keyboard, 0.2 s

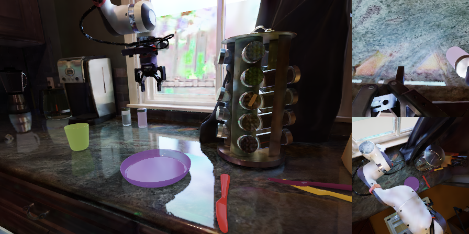R -111 72 818, 2 100 -4, -91 4 42, 75. Camera 252, -1 23 97, 100 3 0

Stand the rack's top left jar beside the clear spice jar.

> d10 r7 s14 k6 q6 l3 x1
